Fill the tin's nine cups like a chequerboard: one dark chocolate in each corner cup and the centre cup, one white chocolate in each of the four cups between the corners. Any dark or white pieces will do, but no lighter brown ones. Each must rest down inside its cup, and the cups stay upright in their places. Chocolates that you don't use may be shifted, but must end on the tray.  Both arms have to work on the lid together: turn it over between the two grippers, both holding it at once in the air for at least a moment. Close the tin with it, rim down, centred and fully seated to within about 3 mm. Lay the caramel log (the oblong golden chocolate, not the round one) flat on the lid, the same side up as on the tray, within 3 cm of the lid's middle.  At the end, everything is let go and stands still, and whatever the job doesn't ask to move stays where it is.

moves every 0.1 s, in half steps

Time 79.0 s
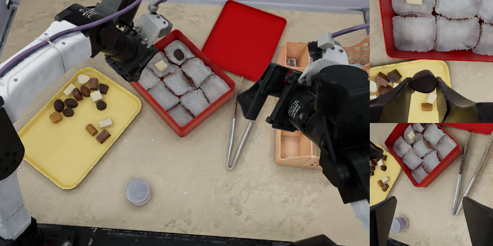C567 R541640319471554579589547501086 L472674359526591531567506426033

L585498528504502496490
L585500528
L585500526502502496490
L583500526502502496490
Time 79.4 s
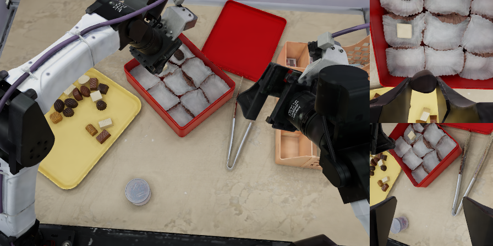C567 R541640319471554579589547501086 L485674364529590532565506425033

L558502515
L547508512
L537512509498500500490
L542510514
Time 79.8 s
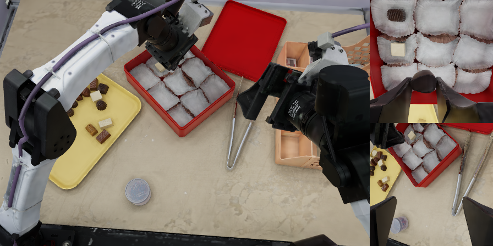C567 R541640319471554579589547501086 L495674367531590532564505424033

L539514510
L533514505
L520508502
L510510501498500502490
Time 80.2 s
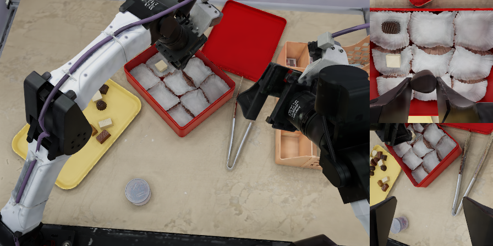C567 R541640319471554579589547501086 L500676369531590531564505423033

L506512499
L506516501498500502490
L508520501498500502490
L510522503498500502490
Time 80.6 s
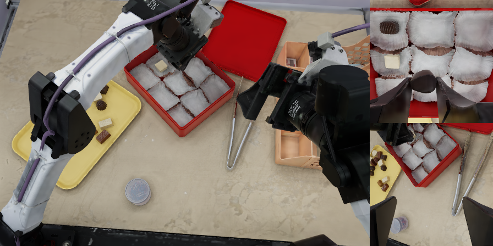C567 R541640319471554579589547501086 L500679369530591530564505423033

L510520501
L508510501
L506504501
L506498501
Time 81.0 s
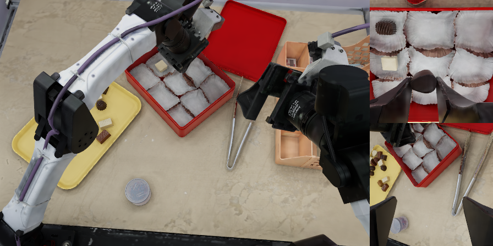C567 R541640319471554579589547501086 L500681368529591529564505423033

L506498503
L506498503
L506498503
L506500501
L504502502
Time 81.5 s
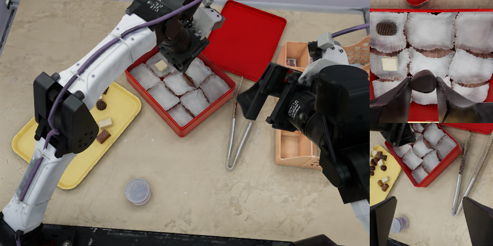C567 R541640319471554579589547501086 L501680369529591530564505423033

L502502502
hold
hold
hold
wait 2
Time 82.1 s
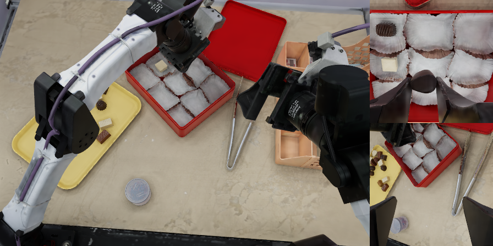C567 R541640319471554579589547501086 L501680369529591530564505423033

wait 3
L498504498
L498504498
L496534496493500507490
L495558494489500509490
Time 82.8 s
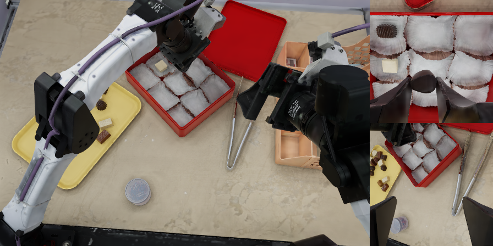C567 R541640319471554579589547501086 L501682369529591530564505423033

L493564493487500511490
L493562491487500509490
L493542493491500507490
L496524496494500505490
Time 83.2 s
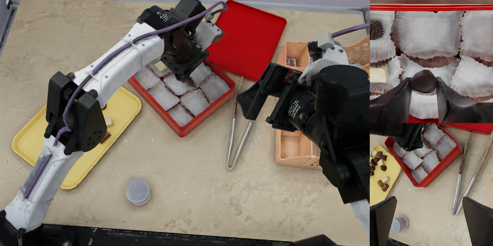C567 R541640319471554579589547501086 L500693368524594524563503423033

L496522496494500505490
L496524496494500505490
L496516496
L496508498
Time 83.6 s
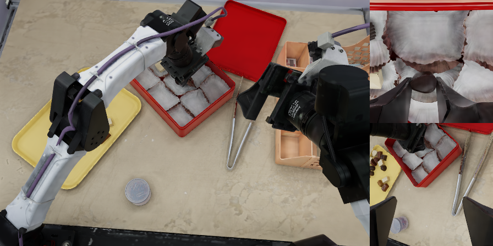C567 R541640319471554579589547501086 L500697367522595521563503423033

L498504498498500502490
L496510498
L496514496496500502490
L496518496494500505490
L495518494494500505490
L496514496
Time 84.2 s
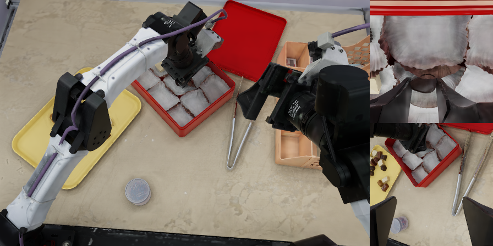C567 R541640319471554579589547501086 L500699367521595521563502423033

L493502495
L495496494
L495496494
L494496497
L496496496
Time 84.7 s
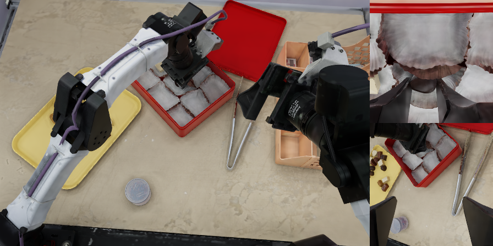C567 R541640319471554579589547501086 L500700367521596520563502423033

L496496498
hold
hold
hold
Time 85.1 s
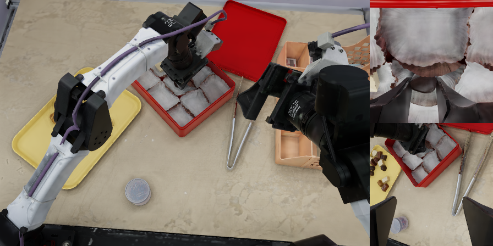C567 R541640319471554579589547501086 L499700366520596519563502423033

hold
hold
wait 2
L502500502502500498514
L502500502502500498506
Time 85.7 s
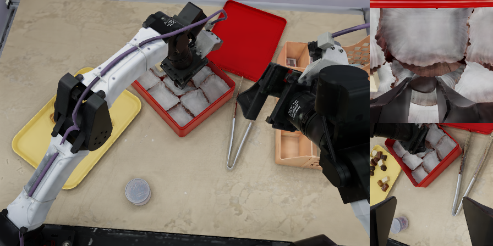C567 R541640319471554579589547501086 L499699366520596519563502423038

L502500502502500498505
hold
hold
L500494498
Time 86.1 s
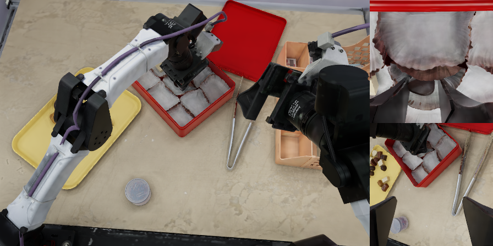C567 R541640319471554579589547501086 L499701366520596519563502423039

L500490500
L502458502506500495500
L504426504511500491500
L507384507517500484500
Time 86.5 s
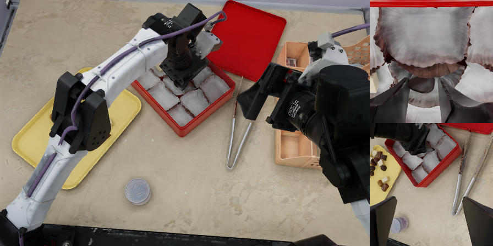C567 R541640319471554579589547501086 L499700366520596519563502423039

L509348511524500480500
L499336514528492475500
L485348509528482475500
L460394502522470480507
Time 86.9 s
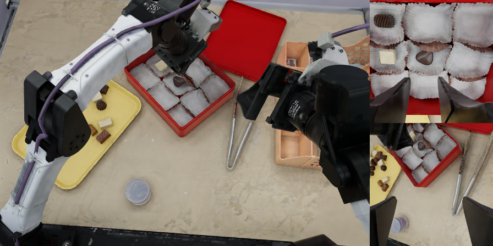C567 R541640319471554579589547501086 L498677365529591531566504425039

L450428503518460482507
L436462508515452487506
L431478517513446487500
L429484517513444487500
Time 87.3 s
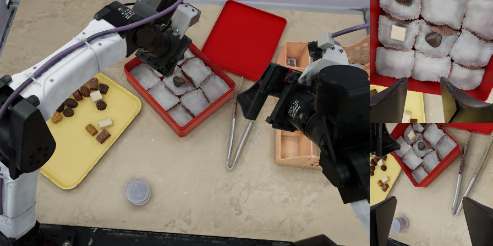C567 R541640319471554579589547501086 L490672362527588538577504437045

L429484515513444487500
L431480513515444487500
L431478513515442487500
L429480513515442487500
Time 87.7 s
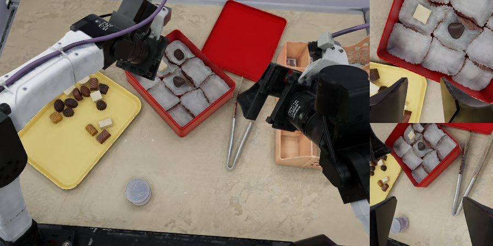C567 R541640319471554579589547501086 L477672360518586547592502461046

L427484513513442489500
L425488511511442489500
L423490509511442489500
L422492505511442489500
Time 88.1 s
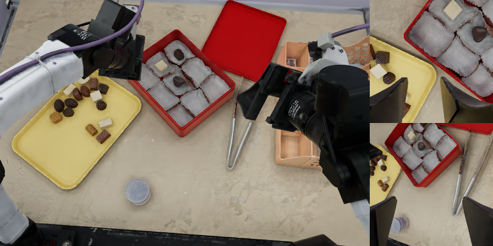C567 R541640319471554579589547501086 L465673358509585552599498486046

L420490504511442491500
L420490506511442491500
L420494506511442491500
L418504504509442493500
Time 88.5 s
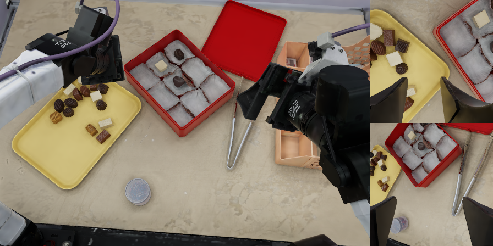C567 R541640319471554579589547501086 L454673356499584555599494511046

L418512500509442493500
L428534503508450495500
L438550504506456497500
L455548510506466499500
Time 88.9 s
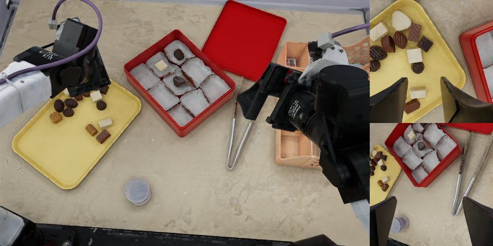C567 R541640319471554579589547501086 L443679354489584553594492533046

L473548515504478502500
L486546519502486504500
L490550519501490506500
L489554515497492506500
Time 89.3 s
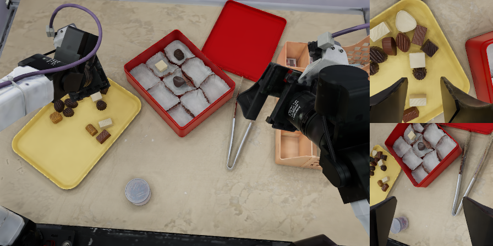C567 R541640319471554579589547501086 L442684355487583554592491537046

L487552511495494509500
L489544509495494509500
L489538511495494509500
L487538509495494509500
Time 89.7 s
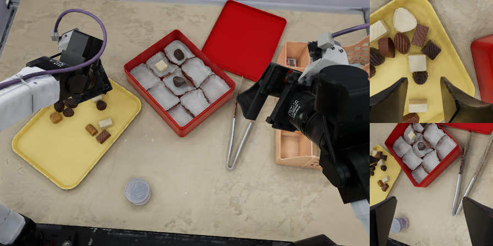C567 R541640319471554579589547501086 L443688355486584552592493538046

L487538507493494509500
L487536507493494509500
L487530509495494509500
L487524509497494506500
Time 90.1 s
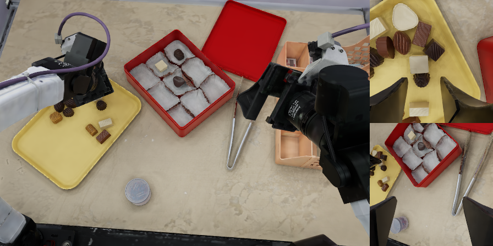C567 R541640319471554579589547501086 L442692354484586549592495538046

L487516511499494506500
L489512511499494506500
L489512511499494506500
L489512511499496506500
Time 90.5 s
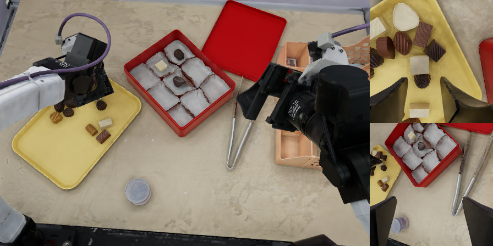C567 R541640319471554579589547501086 L442693354483586548592496539046

L489510511501496506500
L493500513
L499492512
L503490512
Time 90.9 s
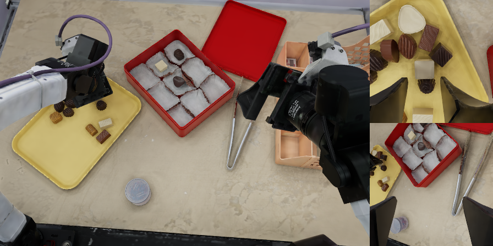C567 R541640319471554579589547501086 L440694355480586547591498540046

L503492508
L502498504
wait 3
L502510496496500500500
L500516496494500501500
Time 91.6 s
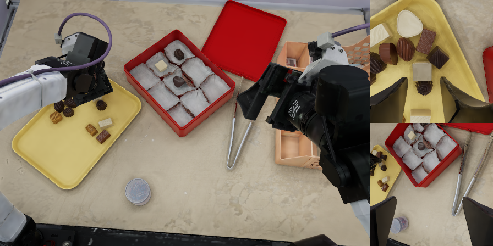C567 R541640319471554579589547501086 L441694356480585549591498541046

L499522494492500503500
L499522494492500503500
L500514496
L500514496
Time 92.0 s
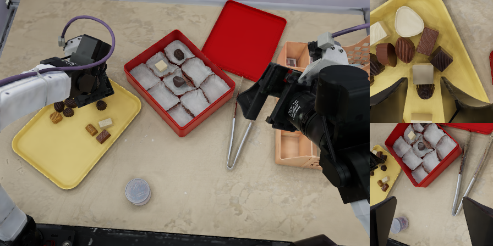C567 R541640319471554579589547501086 L440697355479586546591500541046

L500514498494500501500
L500516498
L500512498
L500506496
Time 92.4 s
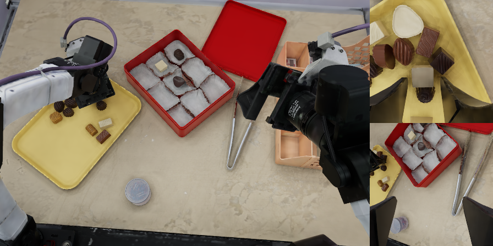C567 R541640319471554579589547501086 L440699356479587545591502541046

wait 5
L502502496
L502502496
L502502496
L502502496
L502502496
hold
hold
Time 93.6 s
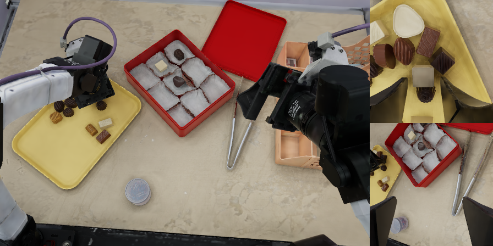C567 R541640319471554579589547501086 L440699355479587544591502541046

hold
L500500500500500500461
L500500500500500500461
L500500500500500500474
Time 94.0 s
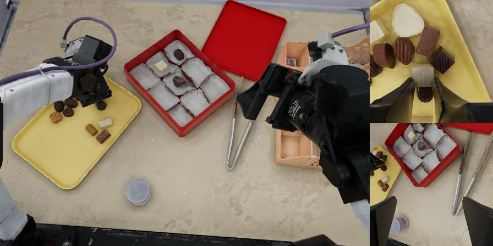C567 R541640319471554579589547501086 L440699355479587544591501541026

L500500500500500500482
L500500500500500502482
L500500500500500502482
L500468500508500497490
L500434500518500494490
L508394501518504494490
